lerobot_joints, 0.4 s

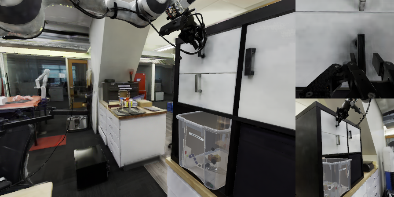R joints -1 9 3 -77 -3 134 4, 768 22 690, 74 -1 -67, 2 100 0, 34. Camera 227 -454 542, 49 86 -15, 87 -49 2
{"j1.pos": -1.1, "j2.pos": 9.2, "j3.pos": 3.3, "j4.pos": -76.7, "j5.pos": -3.4, "j6.pos": 134.3, "j7.pos": 3.8, "grip.pos": 39}

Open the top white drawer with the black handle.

{"j1.pos": -1.3, "j2.pos": 2.0, "j3.pos": 3.5, "j4.pos": -86.1, "j5.pos": -3.5, "j6.pos": 136.4, "j7.pos": 4.2, "grip.pos": 0}
